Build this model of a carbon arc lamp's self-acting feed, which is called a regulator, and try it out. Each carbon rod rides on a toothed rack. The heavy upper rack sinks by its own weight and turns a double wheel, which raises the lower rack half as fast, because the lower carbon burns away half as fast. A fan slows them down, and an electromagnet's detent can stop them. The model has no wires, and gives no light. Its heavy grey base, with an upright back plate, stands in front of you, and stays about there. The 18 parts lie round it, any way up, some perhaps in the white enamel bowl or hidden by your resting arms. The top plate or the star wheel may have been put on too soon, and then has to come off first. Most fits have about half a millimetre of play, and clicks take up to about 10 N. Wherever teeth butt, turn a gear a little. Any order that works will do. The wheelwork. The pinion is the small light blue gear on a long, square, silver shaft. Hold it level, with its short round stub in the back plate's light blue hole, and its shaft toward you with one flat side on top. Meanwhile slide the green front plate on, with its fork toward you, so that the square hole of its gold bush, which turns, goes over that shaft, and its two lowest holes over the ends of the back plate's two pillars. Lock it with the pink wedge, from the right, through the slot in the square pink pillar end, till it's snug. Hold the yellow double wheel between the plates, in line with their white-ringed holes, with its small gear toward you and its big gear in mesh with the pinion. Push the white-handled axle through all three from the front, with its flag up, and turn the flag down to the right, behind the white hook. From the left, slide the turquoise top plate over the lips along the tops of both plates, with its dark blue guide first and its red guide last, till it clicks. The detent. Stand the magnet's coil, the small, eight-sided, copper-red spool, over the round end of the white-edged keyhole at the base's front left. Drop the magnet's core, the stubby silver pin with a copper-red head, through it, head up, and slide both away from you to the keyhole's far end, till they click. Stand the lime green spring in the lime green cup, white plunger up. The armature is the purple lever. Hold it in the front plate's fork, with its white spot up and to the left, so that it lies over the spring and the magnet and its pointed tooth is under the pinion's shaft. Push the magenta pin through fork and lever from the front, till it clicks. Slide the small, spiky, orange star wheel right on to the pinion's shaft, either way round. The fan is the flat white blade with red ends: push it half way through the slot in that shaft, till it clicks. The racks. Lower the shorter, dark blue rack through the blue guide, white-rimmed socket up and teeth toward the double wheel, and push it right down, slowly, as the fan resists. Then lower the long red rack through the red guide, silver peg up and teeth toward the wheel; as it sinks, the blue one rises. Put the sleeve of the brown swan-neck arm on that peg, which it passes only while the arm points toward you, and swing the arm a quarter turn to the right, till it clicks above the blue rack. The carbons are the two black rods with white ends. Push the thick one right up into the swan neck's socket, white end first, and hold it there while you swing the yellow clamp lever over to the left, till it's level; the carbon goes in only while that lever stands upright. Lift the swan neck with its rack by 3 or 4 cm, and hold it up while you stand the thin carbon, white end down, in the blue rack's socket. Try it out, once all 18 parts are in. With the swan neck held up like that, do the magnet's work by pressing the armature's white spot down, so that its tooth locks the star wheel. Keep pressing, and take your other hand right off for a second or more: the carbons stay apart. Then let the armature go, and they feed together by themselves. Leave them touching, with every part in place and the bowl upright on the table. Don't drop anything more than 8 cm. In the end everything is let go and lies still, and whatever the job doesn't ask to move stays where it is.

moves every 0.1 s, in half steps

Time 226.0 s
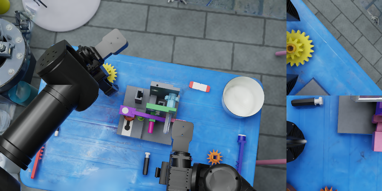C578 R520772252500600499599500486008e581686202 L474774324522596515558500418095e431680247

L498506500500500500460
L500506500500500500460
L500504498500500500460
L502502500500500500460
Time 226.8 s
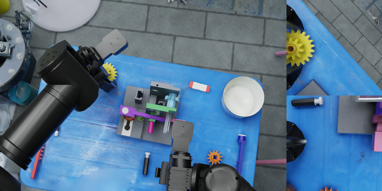C578 R520772252500600499599500486008e581686202 L474774324521596516558501418069e431680247

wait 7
R500480500 L500480498
R498458500 L500460498
R462454517502514502493 L501452506
R429460528502526502493 L501456508
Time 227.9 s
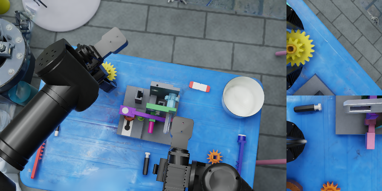C578 R517766254502600500598498479008e577686202 L474768323521597515558500419069e428680247

R396474536500536504493 L501472508
R386490543500542502493 L499486508
R385496546500542502493e396512536 L498496504
R386496543500542502493e403502546 L496496504
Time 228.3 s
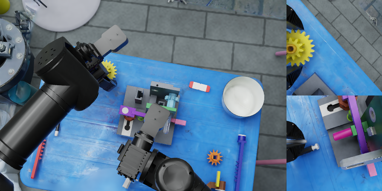C578 R495763263501600500587499450008e557690206 L474766323522596515558500418069e427679247

R416514536502530500493 L498496504e491492509
R432528522500520500493 L498496504e491492509
R471538511500510498493e495494563 L497494508
R489534509
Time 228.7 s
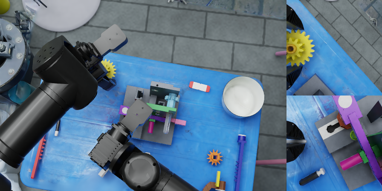C578 R484769267501600500579500439008e550689217 L474766324521596516558501418069e427678248

R502522502
R500506498
R494498501
R494498501
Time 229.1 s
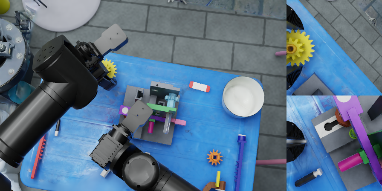C578 R484771267501600500579499439008e550689218 L474766324522596516558500418069e427678248

R496498500
R496498500
hold
hold
hold
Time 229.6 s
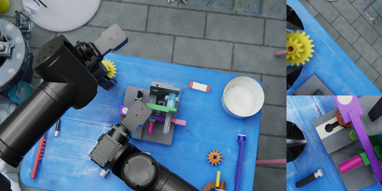C578 R484771267501600500580499439008e549689218 L474766324522596516558500418069e426678248

hold
R500506500
R502512500
R502512500
R502506498e508498519
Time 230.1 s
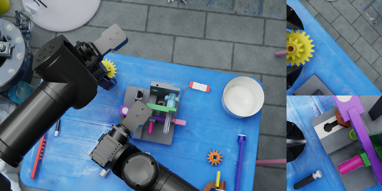C578 R484772267501600500579499439008e549689218 L474766324522596516558500418069e426678248

Re510498517
R506502503
R504502502
R504502502
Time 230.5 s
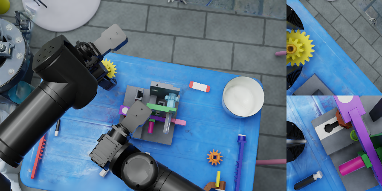C578 R483772267501600500580500439008e550689220 L474766324522596516558500418069e426678248

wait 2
R500500500
R498500502
R498500502500500500514
R500500502500500500514e508498513
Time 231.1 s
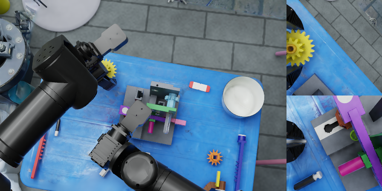C578 R483773267501600500579499439012e550689220 L474766324522596516558500418069e426678248

R500498500500500500511e507498511
R500498504502500500505
R496498500
R496498498
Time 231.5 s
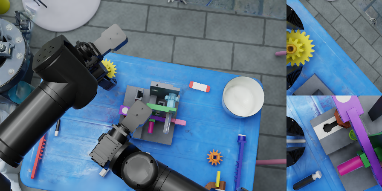C578 R484773268501600500579499439020e551689221 L474766324522596516558500418069e426678248

hold
hold
R500482500
R500464500
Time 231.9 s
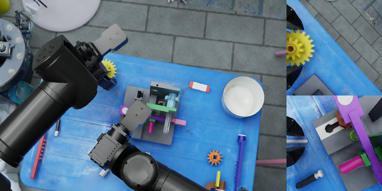C578 R483770267501600500579499439020e553688222 L474766324522596516558500418069e426678248

R500436504503490506500
R505418505505478511500e568494526
R508420515515462522517e601486539 L503488494509498491490
R511428525524446529517 L508478485520496482490
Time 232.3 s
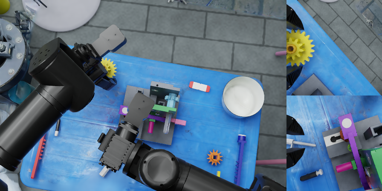C578 R484755269487599505590514458029e566686226 L474764324525595521559502419069e424680243

R517432526528442529512 L516462468534494466490
R516432530530444529500 L525448457543492455490
R515432541531446527500 L518446448545490452490
R520434552535448524500 L518446448545490451490
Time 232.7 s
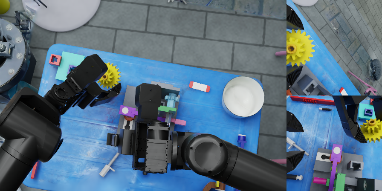C578 R485743274465592514593536497036e585679232 L479754319547575547564508423069e414685218

R520434568539448524500 L516448448545492451490e473490372
R522434582541450521500 L512450446543494451490e491488402
R521432594545454521500 L508460451537496455490
R522432600547456521500 L509466457533496458490
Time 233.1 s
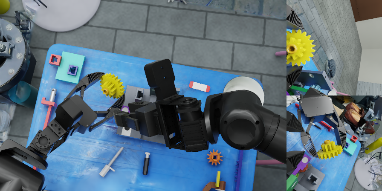C578 R488729289441578522577546543037e598667241 L483741310565534568569508429069e412684197

R513448591542462517500 L506474469525498469490
R506462586538470516500 L504488479516498480490
R492492551521484508500 L503494492507498489490
R485518526506496499500
